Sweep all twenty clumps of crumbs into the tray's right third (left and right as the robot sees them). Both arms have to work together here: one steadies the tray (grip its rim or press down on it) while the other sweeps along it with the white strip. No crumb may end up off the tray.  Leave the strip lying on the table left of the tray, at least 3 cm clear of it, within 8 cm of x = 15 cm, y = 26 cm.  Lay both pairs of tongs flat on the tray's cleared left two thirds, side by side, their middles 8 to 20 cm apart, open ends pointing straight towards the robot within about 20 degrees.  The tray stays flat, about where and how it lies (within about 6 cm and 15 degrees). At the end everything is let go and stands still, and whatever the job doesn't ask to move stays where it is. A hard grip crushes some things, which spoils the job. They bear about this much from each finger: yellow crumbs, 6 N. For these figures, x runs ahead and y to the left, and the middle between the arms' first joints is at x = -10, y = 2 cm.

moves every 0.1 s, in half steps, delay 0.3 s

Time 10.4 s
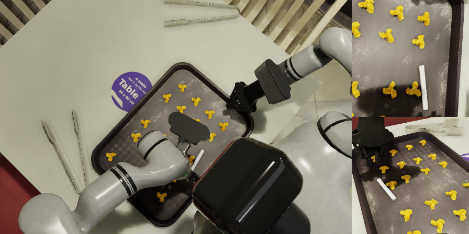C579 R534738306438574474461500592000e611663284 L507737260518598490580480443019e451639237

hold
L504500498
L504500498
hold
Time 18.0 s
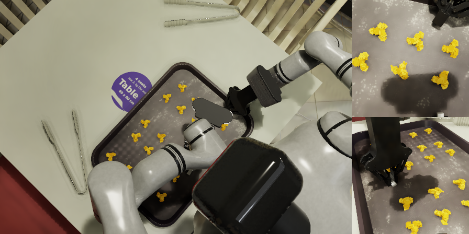C579 R532751306439574470456500590000e605667288 L515752275503600499586497450008e472645248

L500498500
R501502498 L500490500
L499482502500500503494
R500500500 L489470507
L486464507
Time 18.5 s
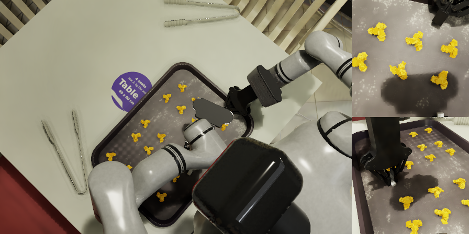C579 R532751306440574470456500590000e606667288 L515751275504600499586496449008e471645249

L479478500499492502494
L478492492499484502494
L472498481500474500494
L463500476502468501494
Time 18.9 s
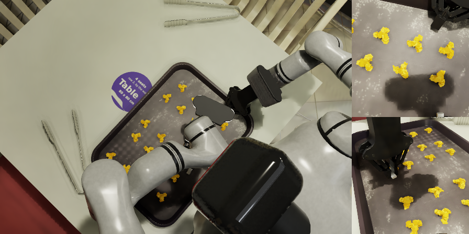C579 R532751306440574470456500590000e606667288 L514746275502600499587497450008e470643249

L455500475500464503494
L457498474499464502494
L458498472499466502494
L457500471500464503494
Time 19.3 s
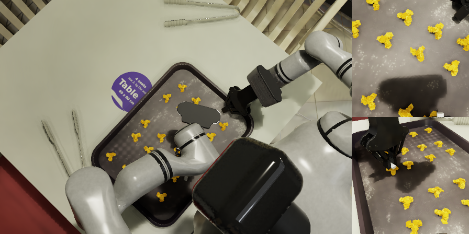C579 R532751306440574470456500590000e606667288 L508745271502600499596497472008e463643245

L458500472500464503494e468520451
L459500471500464503494e469524447
L462502470500464500494
L462502468500464500494
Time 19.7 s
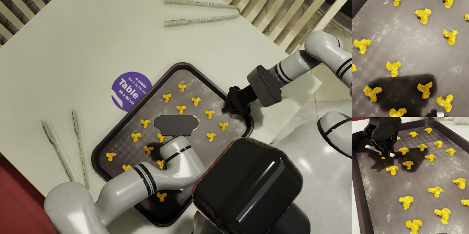C579 R532751306440574470456500590000e606667288 L500745265502600499600498497008e456644238

L459502468499464502494
L462504468499464502494
L462504468500464503494e485526437
L463504466500464503494e489530433
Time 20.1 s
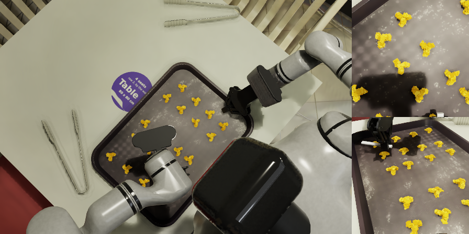C579 R532751306440574470456500590000e606667288 L494745259502600500597498523008e451648228

L466506463499462502494
L465504464499464502494
L476502479500480500494
L479502482500482500494e498510462
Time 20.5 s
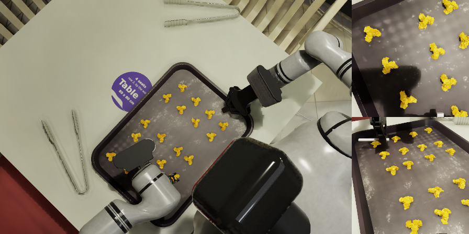C579 R532751306440574470456500590000e606667288 L487746252501600500588499548008e448651217

L480502483502478501494e501514459
L477504475499476502494
L486502485499486502494
L488502490499490502494
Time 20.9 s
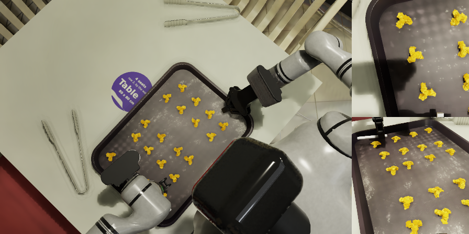C579 R532751306440574470456500590000e606667288 L483746248501600500579499562008e447652210

R500498500 L489502491500490500494
L486500488500488500494
L487500491502488501494
R498500499 L488502490502488501494
